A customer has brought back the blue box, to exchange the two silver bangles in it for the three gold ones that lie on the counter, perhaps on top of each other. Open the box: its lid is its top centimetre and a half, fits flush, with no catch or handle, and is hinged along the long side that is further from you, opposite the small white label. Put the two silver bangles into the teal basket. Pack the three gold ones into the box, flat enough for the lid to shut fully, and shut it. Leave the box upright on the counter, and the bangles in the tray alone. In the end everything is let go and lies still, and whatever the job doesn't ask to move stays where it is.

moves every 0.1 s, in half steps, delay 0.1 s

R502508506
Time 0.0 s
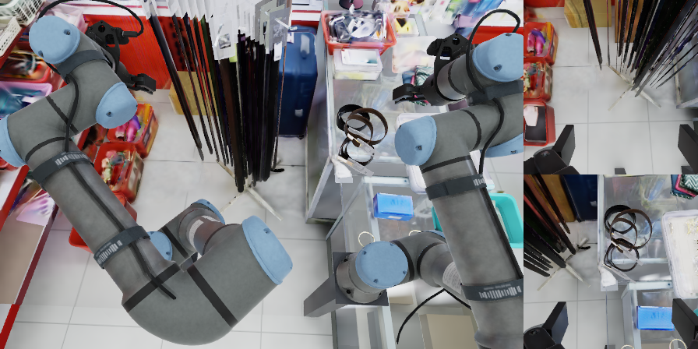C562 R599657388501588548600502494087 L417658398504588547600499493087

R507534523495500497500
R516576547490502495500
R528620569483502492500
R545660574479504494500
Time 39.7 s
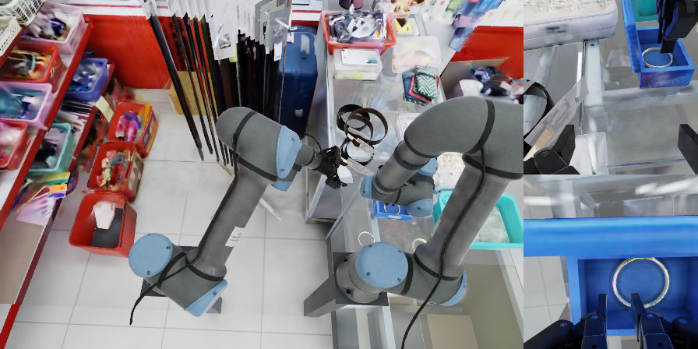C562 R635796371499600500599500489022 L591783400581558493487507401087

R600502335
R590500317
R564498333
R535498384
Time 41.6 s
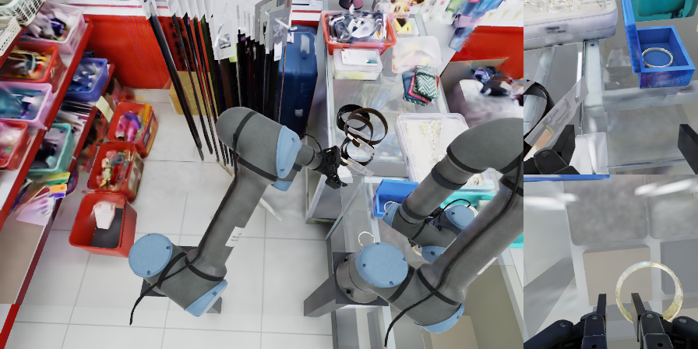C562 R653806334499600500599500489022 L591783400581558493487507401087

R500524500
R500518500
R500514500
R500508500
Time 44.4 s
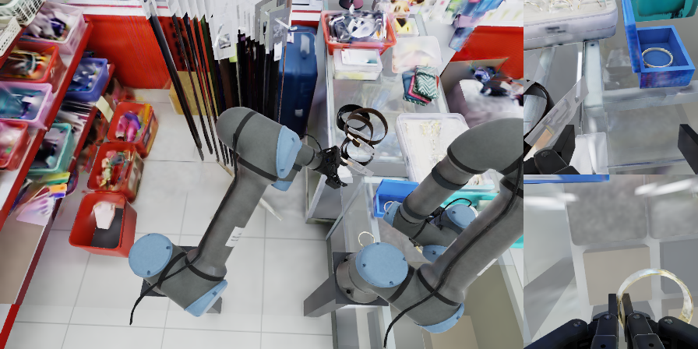C562 R653801334499600500599501489005 L591783400581558493487507401087

R500474500
R500474500
R499474498
R500482500
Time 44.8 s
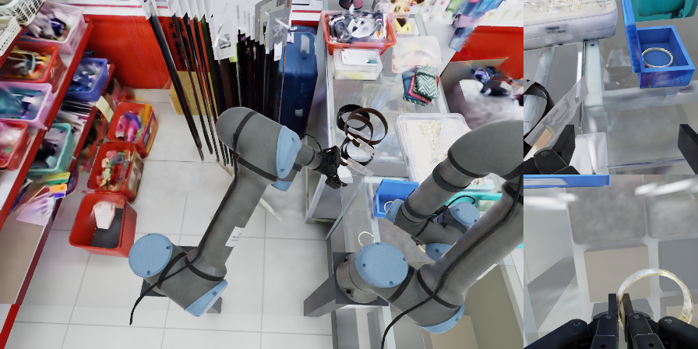C562 R653796334499600500599500489005 L591783400581558493487507401087

R500492500
hold
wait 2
R495500518
R482500568
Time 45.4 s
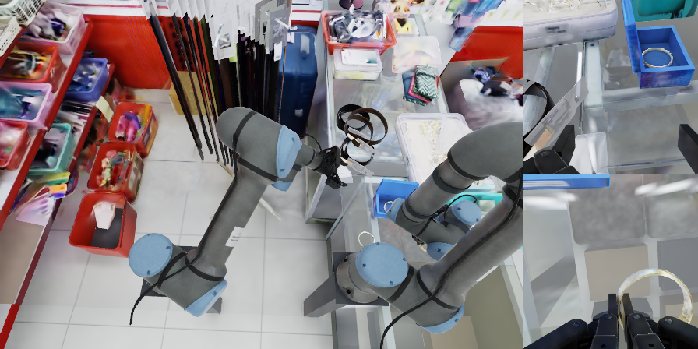C562 R652796336499600500599501489005 L591783400581558493487507401087

R459502631
R431502677
R405500682
R397500655
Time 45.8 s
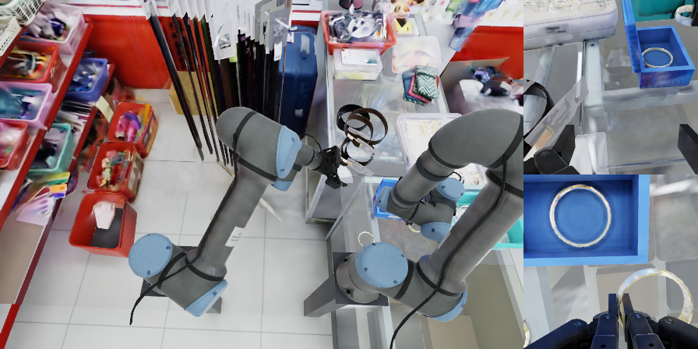C562 R639795366500600500599500489005 L591783400581558493487507401087

R421500602
R462502547
R490502509
hold
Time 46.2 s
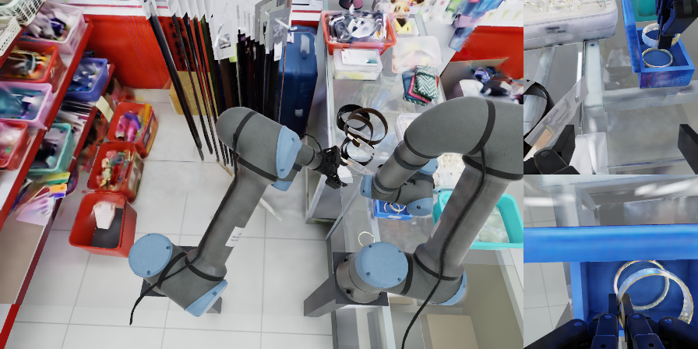C562 R632795375500600500599500489005 L591783400581558493487507401087

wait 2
R499510496
R499520496
R499528498
R499528498
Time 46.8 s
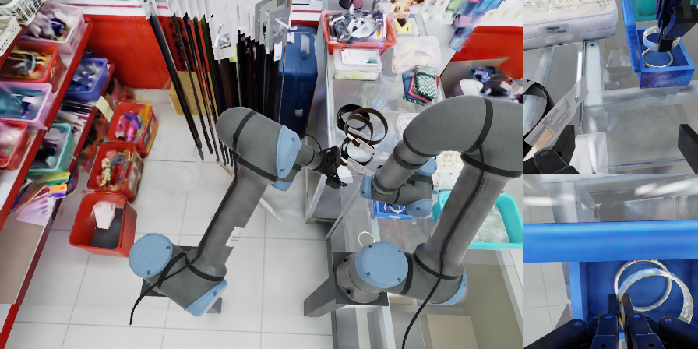C562 R632798375499600500599500489005 L591783400581558493487507401087

R500526500
R500526500
R501524502
R500524500
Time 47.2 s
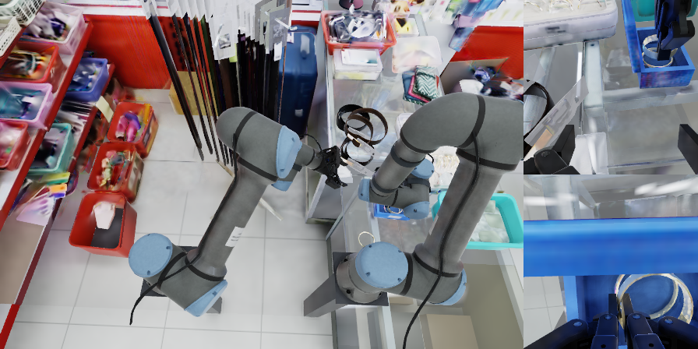C562 R632803375499600500599500489005 L591783400581558493487507401087

R500518500
R500514500
R500508500
R500508500
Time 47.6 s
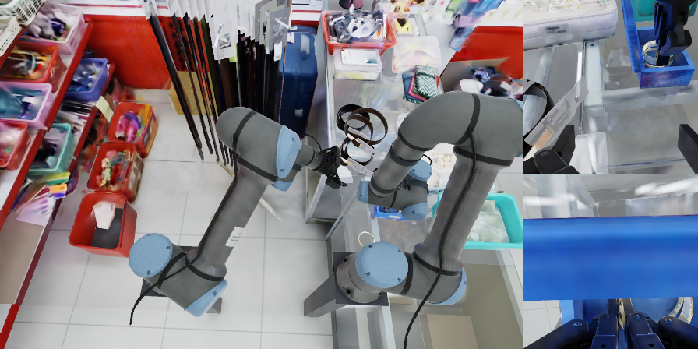C562 R632806375499600500599501489005 L591783400581558493487507401087

R500504500500500500514
R500502500500500500509
R500500500500500500509
hold
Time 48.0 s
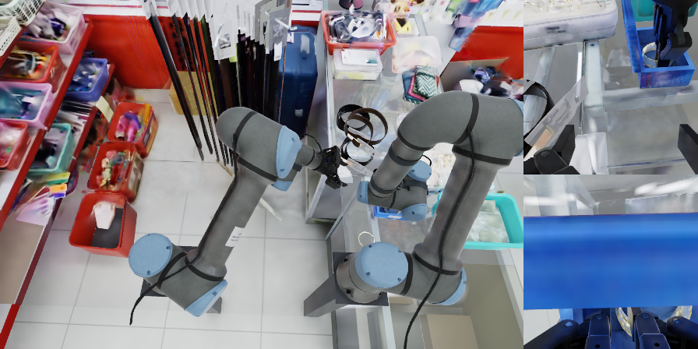C562 R632806374499600500599501489014 L591783400581558493487507401087

hold
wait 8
R500490500
R500480500
R501472502
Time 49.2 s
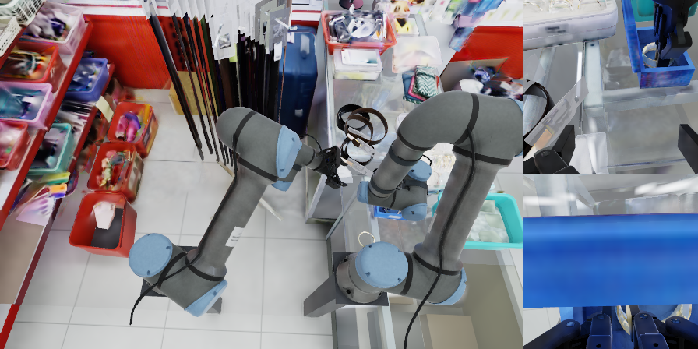C562 R632804375499600500599501489014 L591783400581558493487507401087

R500472500
R500472500500500500508
R500472500500500500508
R501472502500500500508
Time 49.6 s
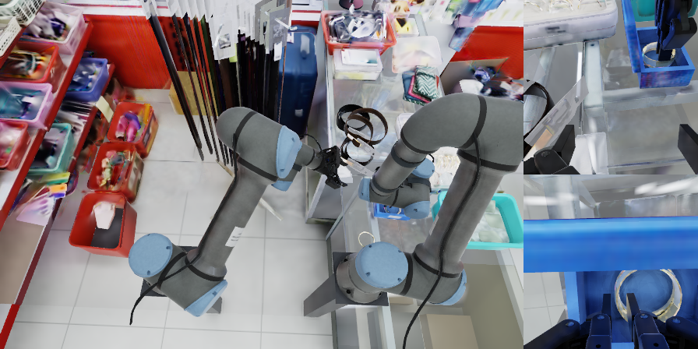C562 R632800375499600499599501489022 L591783400581558493487507401087

R500472500
R500482500
R500492500
hold
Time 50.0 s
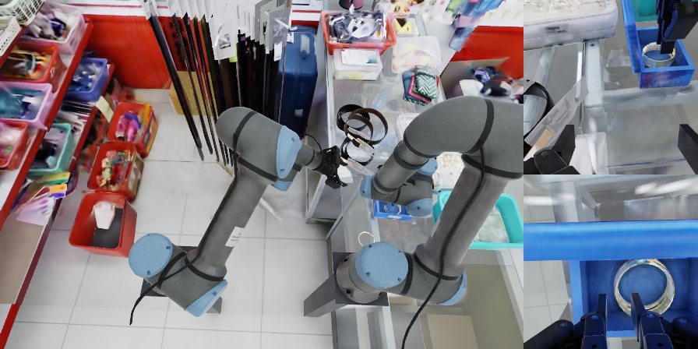C562 R632796375499600499599501489022 L591783400581558493487507401087

hold
R499500498500498500500
R493500492500490500500
R485500484498476501500
R474500476497464503500
R468500470497452503500
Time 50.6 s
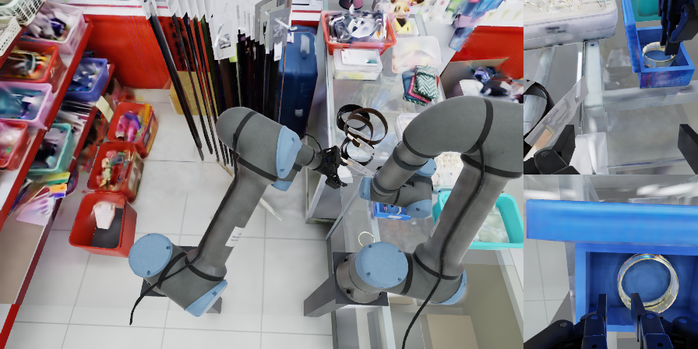C562 R629796371499600498600501505022 L591783400581558493487507401087

R464500463495446506500
R463500459495438506500
R462500455496436507500
R461500451496434507500
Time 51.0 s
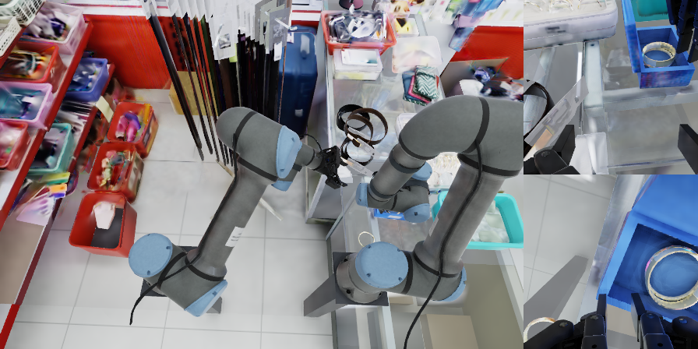C562 R622797363496600494590506542022 L591783400581558493487507401087

R461498453496434509500
R464496454496436509500
R469496457498442509500
R474496460498448507500
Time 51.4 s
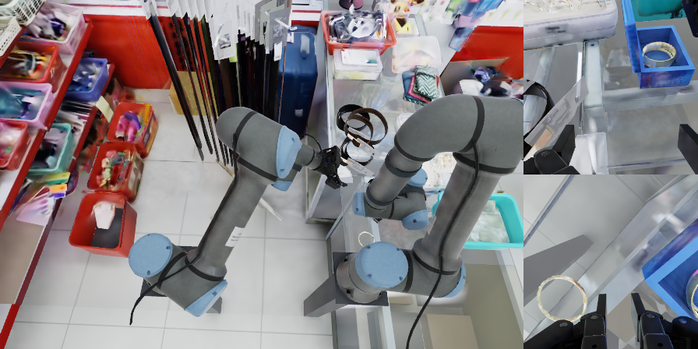C562 R616796355494599490567512574022 L591783400581558493487507401087

R478496467498456507500
R484496475500466506500
R491498484499480504500
R496498493501492502500
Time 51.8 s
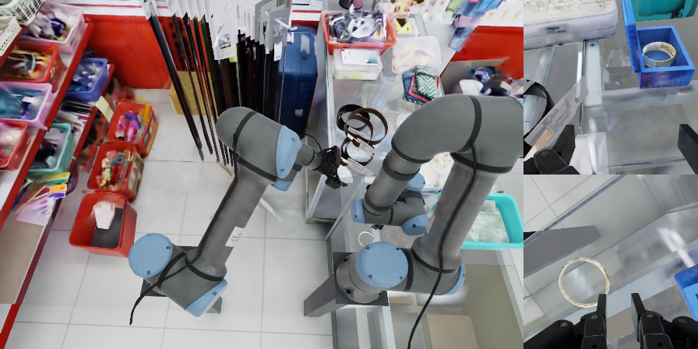C562 R613795351493599488551514585022 L591783400581558493487507401087

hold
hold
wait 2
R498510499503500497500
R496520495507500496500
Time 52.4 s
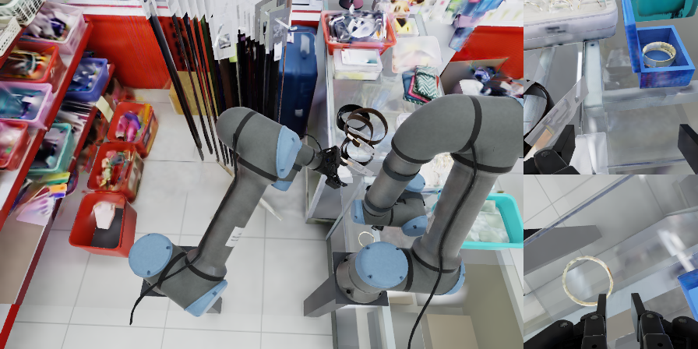C562 R613796350493599489551513585022 L591783400581558493487507401087

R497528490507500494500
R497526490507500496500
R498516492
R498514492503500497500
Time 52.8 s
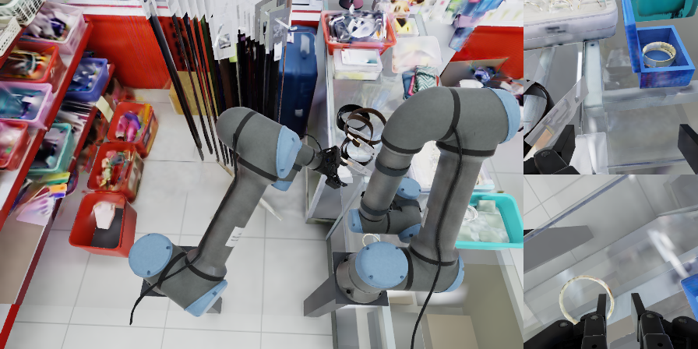C562 R612800349496600493551508586022 L591783400581558493487507401087

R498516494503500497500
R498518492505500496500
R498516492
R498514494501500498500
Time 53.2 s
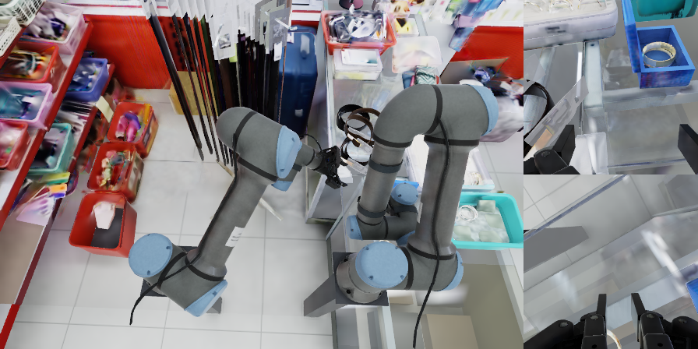C562 R612803348497600497551504586022 L591783400581558493487507401087

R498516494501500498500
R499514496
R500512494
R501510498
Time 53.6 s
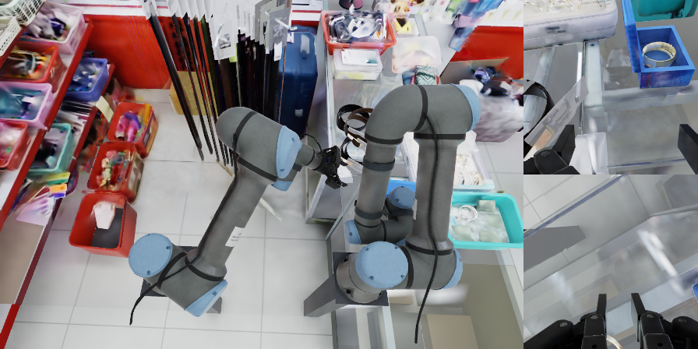C562 R611805348498600497551503586022 L591783400581558493487507401087

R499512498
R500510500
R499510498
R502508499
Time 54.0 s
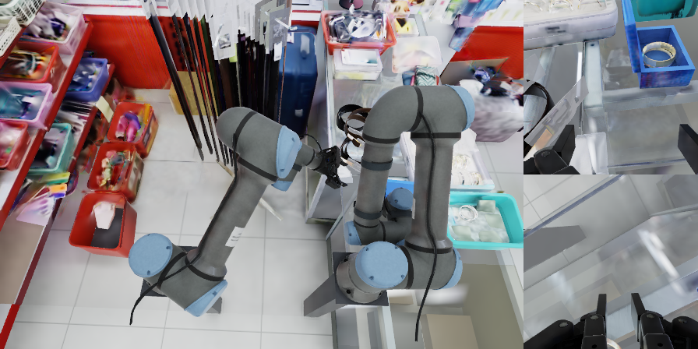C562 R611806348498600497551503586022 L591783400581558493487507401087

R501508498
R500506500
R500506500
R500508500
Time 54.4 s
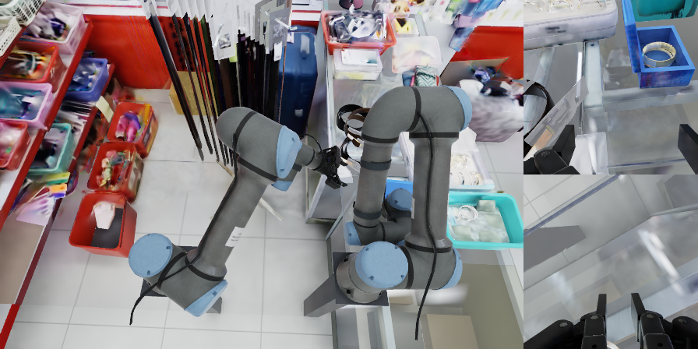C562 R611807348498600497551503586022 L591783400581558493487507401087

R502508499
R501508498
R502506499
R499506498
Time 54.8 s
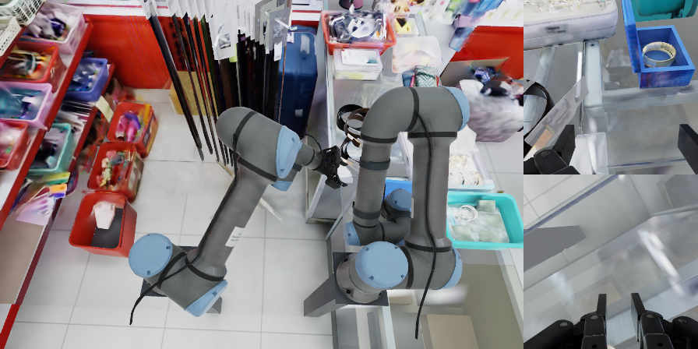C562 R611808348498600497551503586022 L591783400581558493487507401087

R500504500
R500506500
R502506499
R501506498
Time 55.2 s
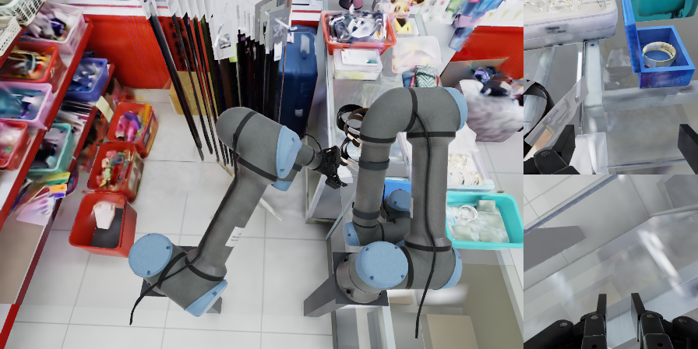C562 R611809348498600497551503586022 L591783400581558493487507401087

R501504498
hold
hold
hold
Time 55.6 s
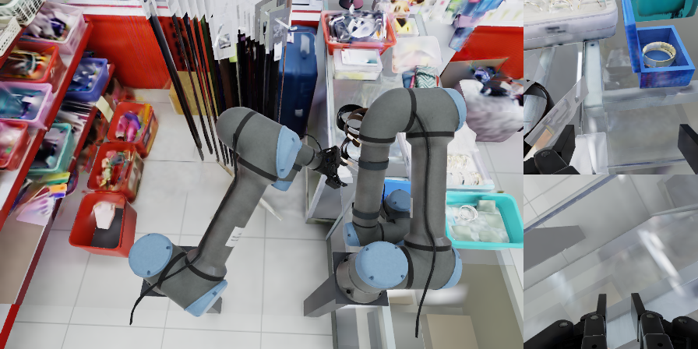C562 R611810348498600497551503586022 L591783400581558493487507401087

hold
R506496498502504499500
R512492497502510499500
R519486492502516499500
R521482494499520498500
R522480491499520498500
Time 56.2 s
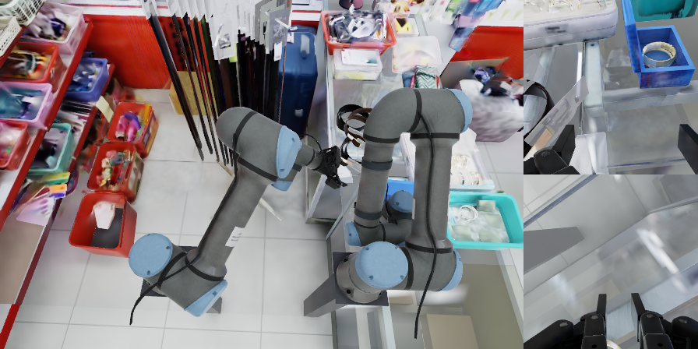C562 R614808347499600498558502581022 L591783400581558493487507401087

R525482493500522500500
R526484488500522500500
R526486488502524499500
R523490487502526499500
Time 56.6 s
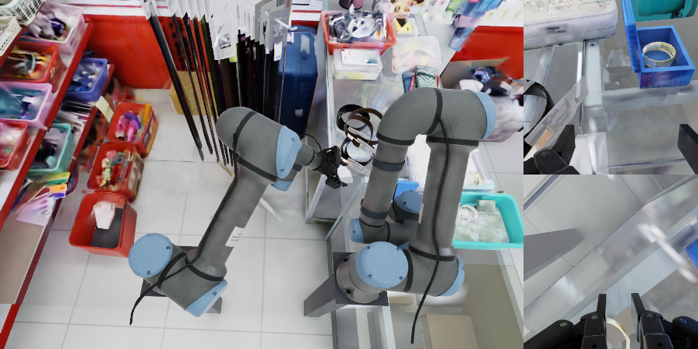C562 R619805345499600499570502571022 L591783400581558493487507401087

R524492483502526499500
R522494483500526500500
R522496483500524500500
R518498489500518500500
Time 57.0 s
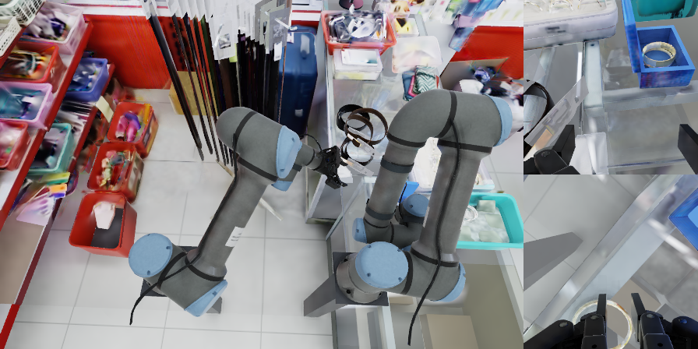C562 R623804342499600499581501559022 L591783400581558493487507401087

R516498491500516500500
R514498492500514500500
R516496489500516500500
R508498493500510500500
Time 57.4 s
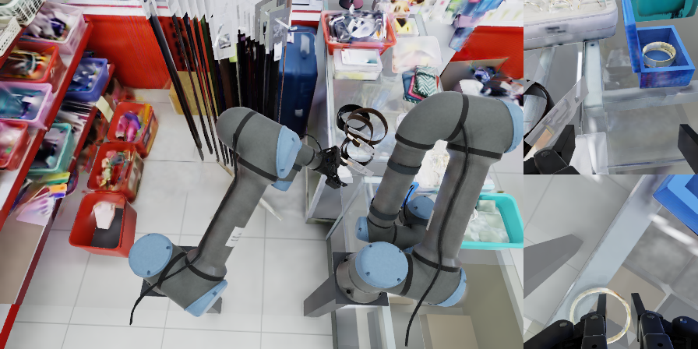C562 R626804340499600499585501552022 L591783400581558493487507401087

R508498493500510500500
R508498493501510498500
R512498492501512498500
R510498493500512500500
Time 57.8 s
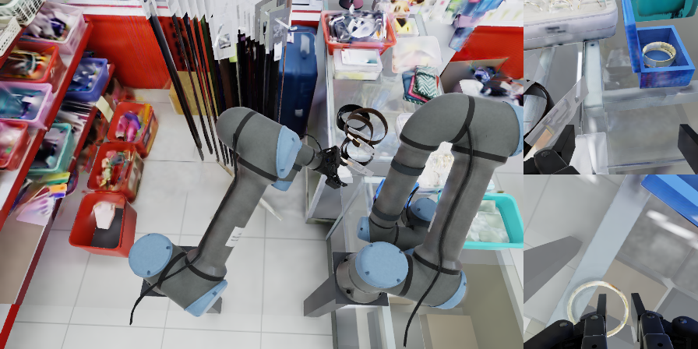C562 R627803339500600500589500546022 L591783400581558493487507401087

R508500493500510500500
R507498496500508500500
R507498494500508500500
R507498494500508500500
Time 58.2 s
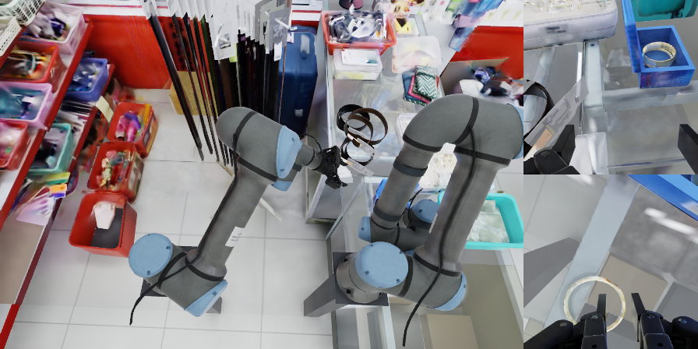C562 R629803338500600499591501541022 L591783400581558493487507401087

R505498496500508500500
R505500496
R505500494500506500500
R505500496
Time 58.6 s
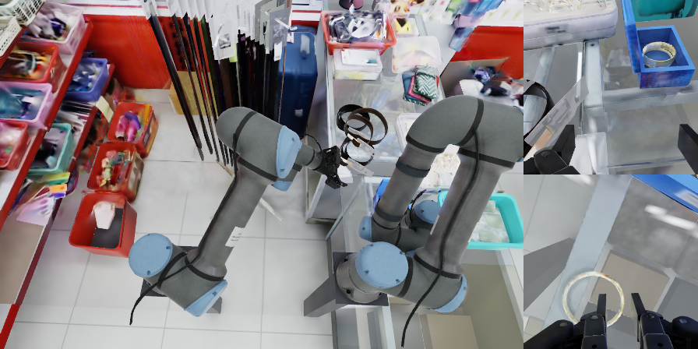C562 R630803337500600499593500538022 L591783400581558493487507401087

R505498496500506500500
R505500494
R503498497
R504500499500504500500
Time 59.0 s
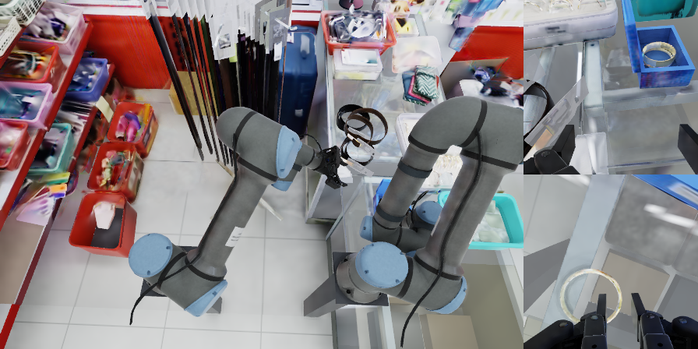C562 R631803336500600499594500535022 L591783400581558493487507401087

R503500497
R503500497500506500500
R503498497500506500500
R505498496502506499500
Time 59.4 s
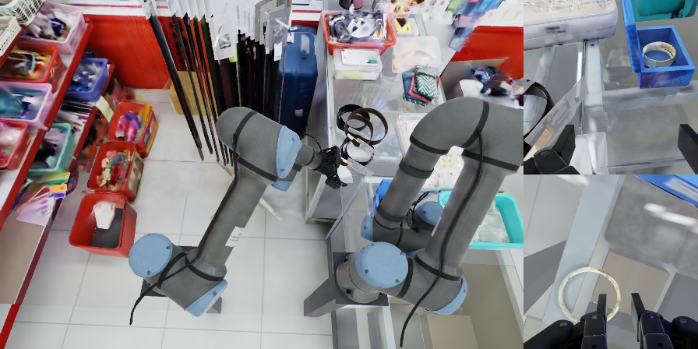C562 R631803336500600499595500532022 L591783400581558493487507401087

R505498496
hold
hold
hold
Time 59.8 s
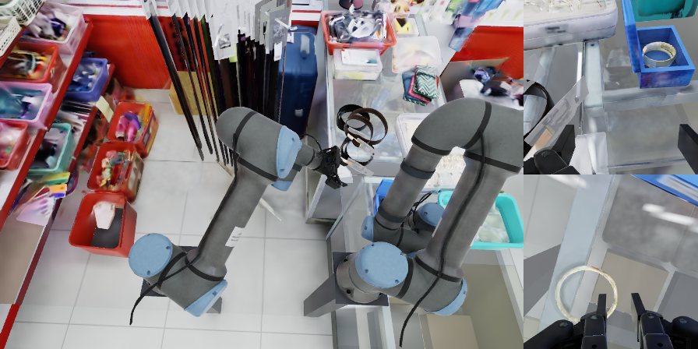C562 R632803336500600500595500531022 L591783400581558493487507401087

hold
R499506496
R499510496
R499514496
R499512498
R499512498
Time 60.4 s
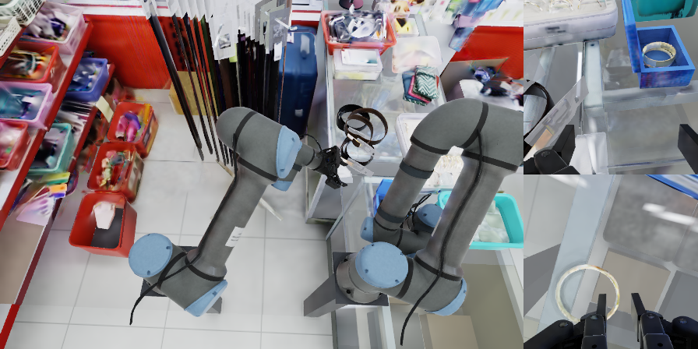C562 R632805335500600500595500531022 L591783400581558493487507401087

R500510500
R500510500
R500510500
R500508500
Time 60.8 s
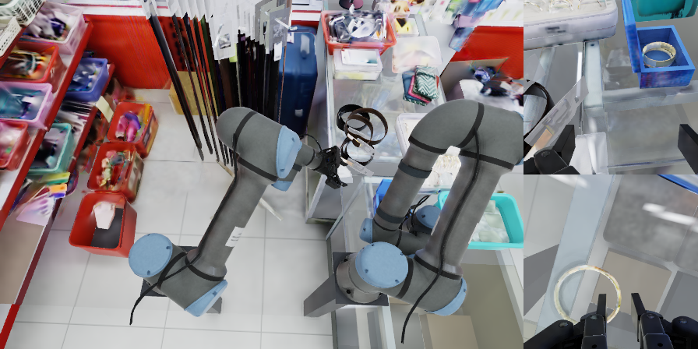C562 R632807334500600500595500531022 L591783400581558493487507401087

R500508500
R501506502
R501506502
R501506502
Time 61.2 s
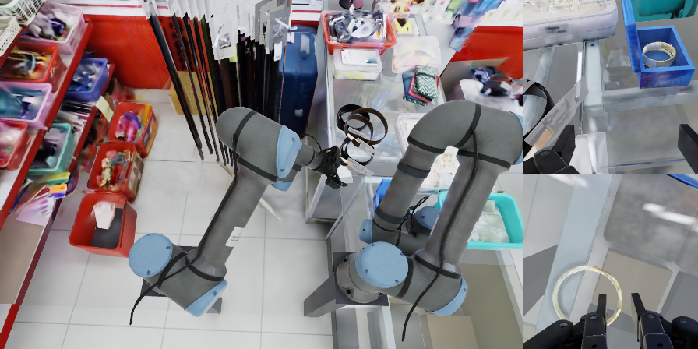C562 R632808334500600500595500531022 L591783400581558493487507401087

R500506500
R500506500
R501506502
R501506502
